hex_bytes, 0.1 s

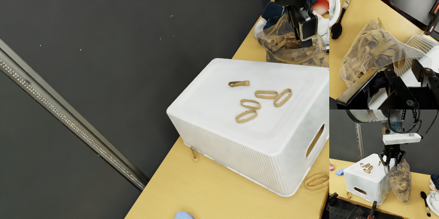R 192 362 523, 7 100 2, -9 3 -100, 38. Camera 573, -31 59 75, 89 46 0

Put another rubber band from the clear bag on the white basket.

80480083480080080093D
